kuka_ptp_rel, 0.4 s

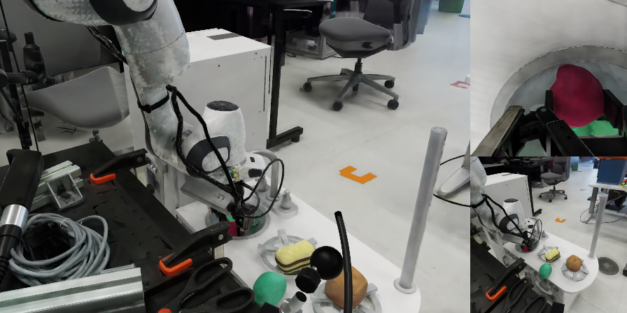R joints 24 87 -4 -76 14 167 -8, 581 203 -18, 7 2 -100, -32 95 -1, 53. Camera 125 -512 663, 48 73 -49, 84 -54 0

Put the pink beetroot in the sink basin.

PTP_REL {A1 0.22, A2 0.32, A3 -0.22, A4 0.42, A5 0.03, A6 -0.08, A7 0.20}
GRIP(71.2)
